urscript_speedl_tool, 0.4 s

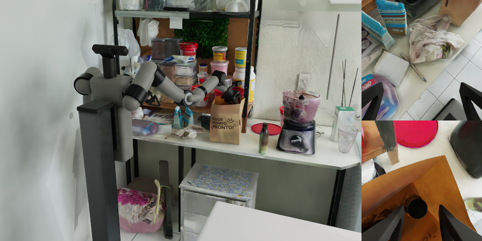R 334 602 1930, 56 79 26, 60 -17 -78, 40. L -149 595 1939, 68 67 30, 40 0 -92, 89. Base. Camera 838, 0 34 94, 100 0 0

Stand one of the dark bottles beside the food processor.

speedl(in_tool([-0.031, -0.010, 0.052, -0.02, -0.01, 0.55]), a=5) # right
rq_move(140) # right
speedl(in_tool([0.000, 0.000, 0.000, 0.00, 0.00, 0.00]), a=5) # left
rq_move(1) # left
set_base([0.000, 0.000, 0.000])
